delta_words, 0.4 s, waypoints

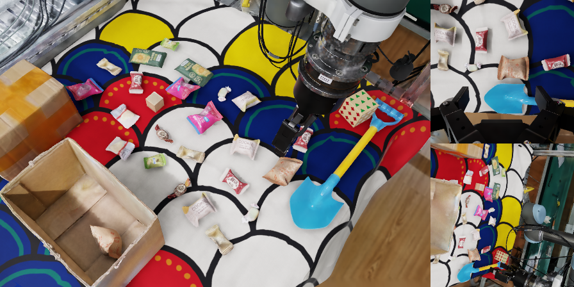R 165 563 335, -9 99 -6, 64 10 76, 87. Camera 744, 4 87 49, 100 -4 0

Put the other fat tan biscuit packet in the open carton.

R right 16 down 84 away 8 cw 1 open 1
